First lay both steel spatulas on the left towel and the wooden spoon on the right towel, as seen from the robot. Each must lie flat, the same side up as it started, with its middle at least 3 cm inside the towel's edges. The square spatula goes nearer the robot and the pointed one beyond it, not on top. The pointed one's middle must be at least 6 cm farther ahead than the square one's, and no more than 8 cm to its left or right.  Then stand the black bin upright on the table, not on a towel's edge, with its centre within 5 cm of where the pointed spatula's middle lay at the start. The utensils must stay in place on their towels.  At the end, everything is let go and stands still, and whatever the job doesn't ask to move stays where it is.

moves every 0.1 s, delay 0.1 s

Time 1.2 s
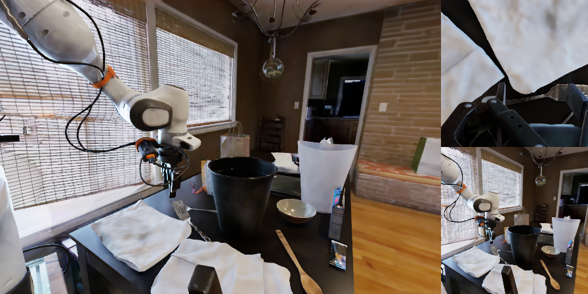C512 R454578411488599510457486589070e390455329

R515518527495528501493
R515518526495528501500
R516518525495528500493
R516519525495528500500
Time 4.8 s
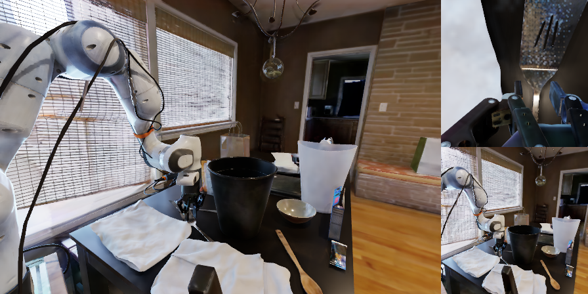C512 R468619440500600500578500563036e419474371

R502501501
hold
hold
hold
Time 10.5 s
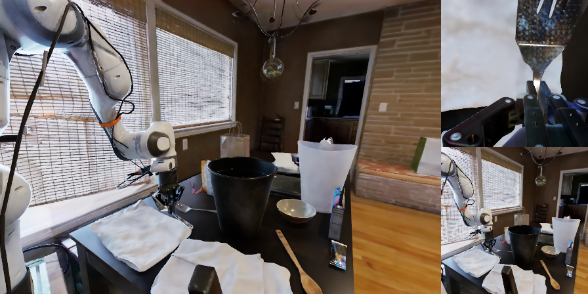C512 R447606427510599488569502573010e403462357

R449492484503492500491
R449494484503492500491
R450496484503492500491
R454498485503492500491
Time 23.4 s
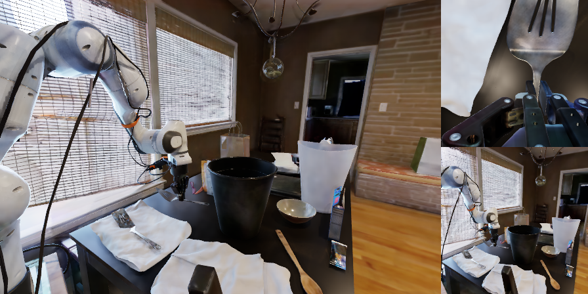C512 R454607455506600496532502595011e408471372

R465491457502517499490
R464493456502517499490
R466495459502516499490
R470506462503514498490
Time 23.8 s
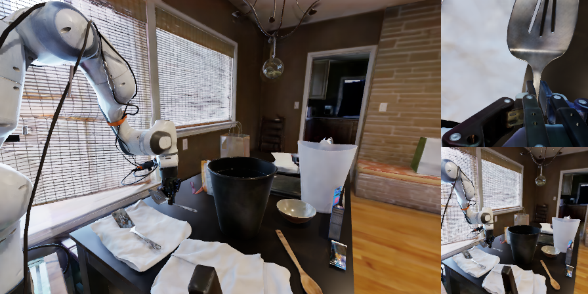C512 R444607444504600494549503587011e404466366

R475514467503512498490
R482517474502509498490
R489519482502505498490
R495518490502502498490
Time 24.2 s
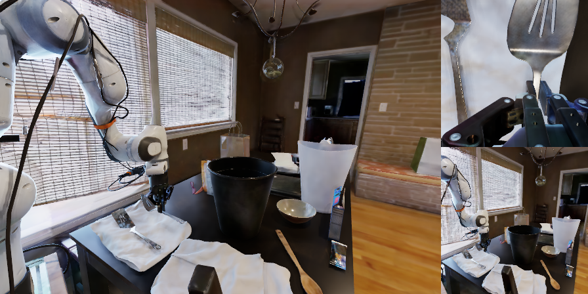C512 R437612436504600495559502581011e402464364

R499518495
R500518497
R501515499
R501513499
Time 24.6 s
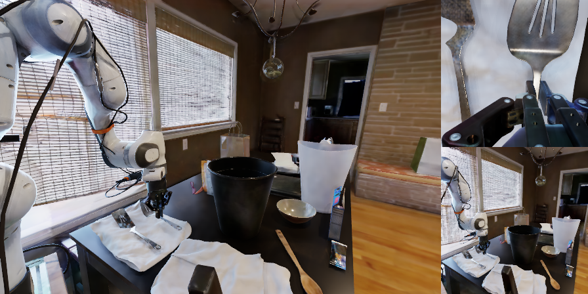C512 R436616435504600495559502581011e402465366

R501512500
R501511501
R500511501
R500511501
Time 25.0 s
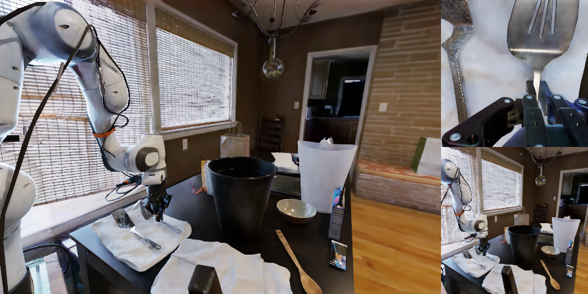C512 R436619435504600495559501581011e403467368

R500508501501500498524
R500505502501500498524
R501503502501499498523
R501501502501499498515
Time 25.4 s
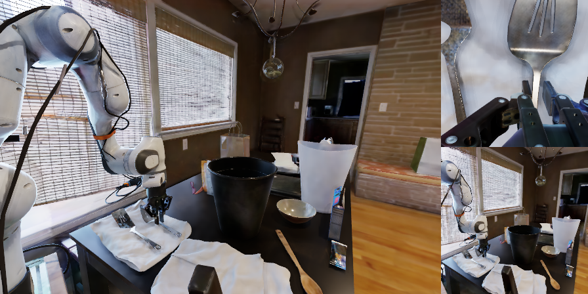C512 R436621434504600495560501580029e403467369

R501501502501499498506
R501501502
R501502501
R501502500
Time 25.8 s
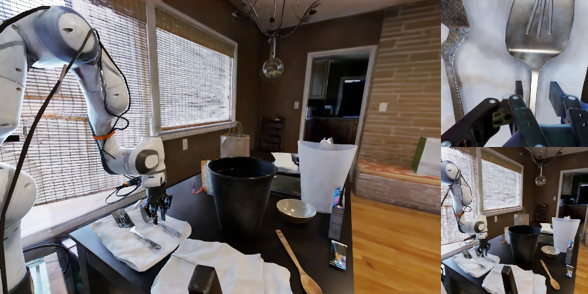C512 R436621435506600496560500580035e403468369

R501502499
hold
hold
hold
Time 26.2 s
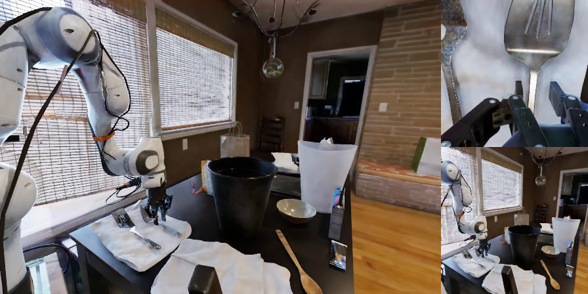C512 R436622435506600496559500581035e402467369

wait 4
R499487500
R498475501
R499453498
R499433494500501501500
R508429476502506502500
R517431459504510502500
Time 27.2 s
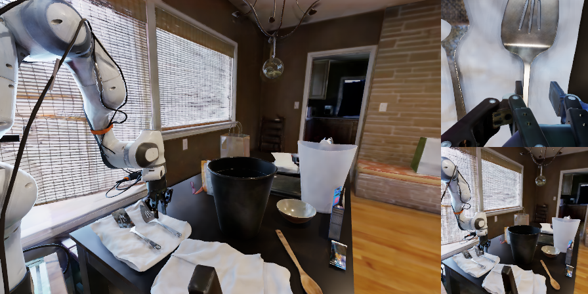C512 R439607435507600498561498579035e401462358

R521453447504511503500
R522472443504512503500
R521486445504511503500
R514493459503507503500
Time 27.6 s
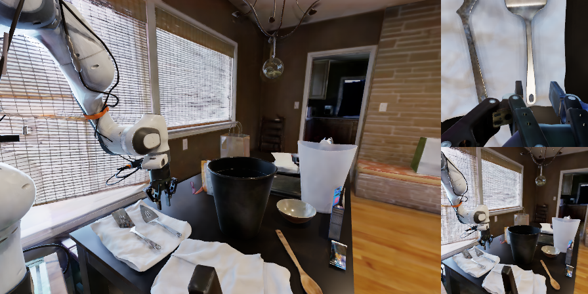C512 R446599422505600501571496571035e399458345

R516496464504506502500
R519497465505506502500
R523497462505508502500
R519496468505506502500
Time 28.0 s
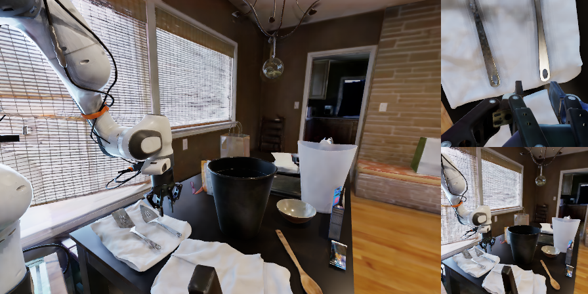C512 R452599412504600503577495564035e399456338

R520496469505506503500
R522496469506507503500
R526497466506508503500
R521497472505506503500
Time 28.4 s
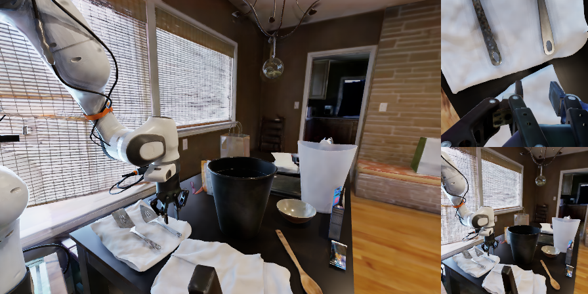C512 R459600402503600506582494557035e400456334

R523497472505507503500
R525497473506507503500
R530497470506508503500
R524497475505506502500
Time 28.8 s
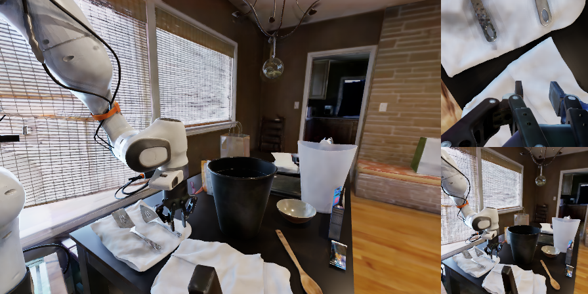C512 R467600393502600509587494550035e401456331

R527498476505507503505
R530498478505507503505
R537499476506508503500
R533499481504506502500
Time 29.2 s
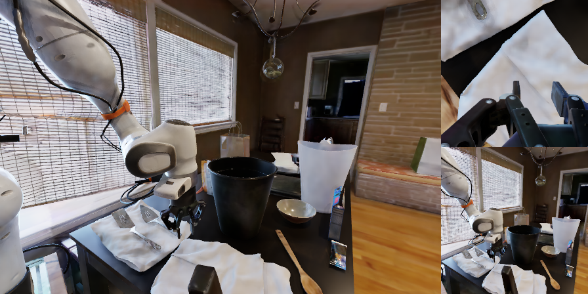C512 R474600385500599514591494542040e402456330

R538501481503506502500
R541502483503506503500
R547503482503507504500
R539503485502505504500
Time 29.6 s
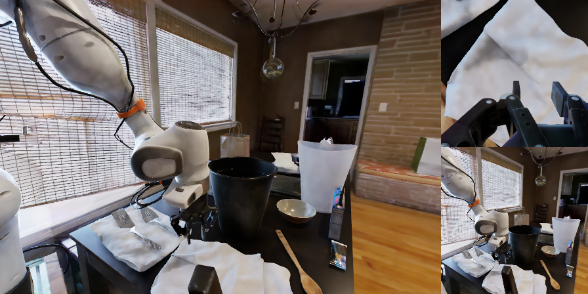C512 R483600379501598518594493533040e405457332

R542503488501504504500
R544503491502504504500
R549503492503505504500
R541503494502504504500
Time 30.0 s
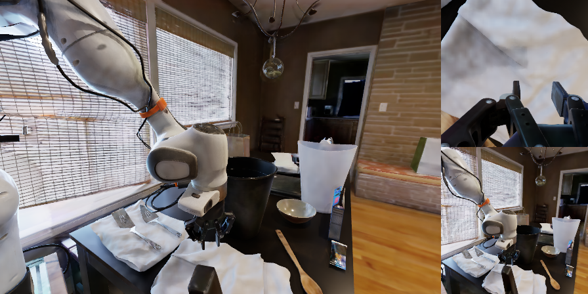C512 R494600374500598520596494527040e410459338

R544504497502503504500
R546505501503503504500
R552505504503503504500
R543505505503502504500
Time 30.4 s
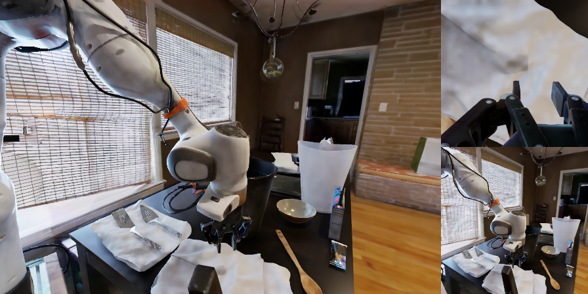C512 R508601372500598521598496520040e417463346

R545506510503502504500
R546506514503501504500
R551505518504501503500
R542505516504501503500
